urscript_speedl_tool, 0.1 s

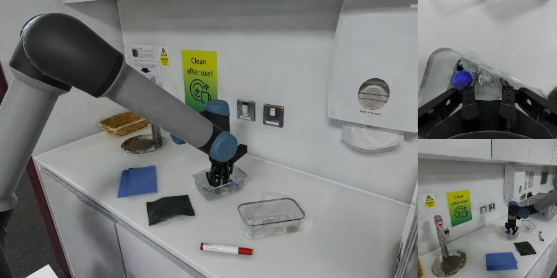R 27 548 816, 4 100 0, -60 2 -80, 39. Camera 573, -1 41 91, 100 3 0

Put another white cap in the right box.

speedl(in_tool([0.000, 0.000, 0.000, 0.00, 0.00, 0.00]), a=5)
rq_move(254)
